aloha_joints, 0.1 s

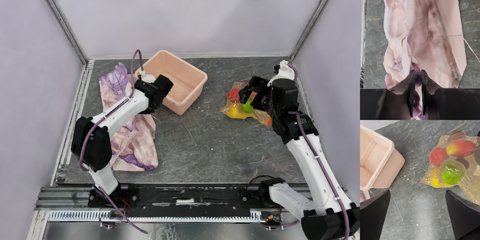R joints 12 57 61 -30 5 26, 315 -233 284, 89 11 -44, -6 -93 -36, 85. L joints -32 101 84 -62 -44 -34, 339 215 150, 49 50 -71, 22 -86 -45, 9. Camera -162 7 960, 48 3 -87, 1 -100 -3
[-0.563, 1.756, 1.463, -1.086, -0.762, -0.597, 0.11, 0.207, 0.997, 1.066, -0.525, 0.093, 0.457, 1.00]

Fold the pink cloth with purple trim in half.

[-0.515, 1.678, 1.239, -0.799, -0.617, -0.560, 0.07, 0.207, 0.997, 1.066, -0.525, 0.093, 0.457, 1.00]
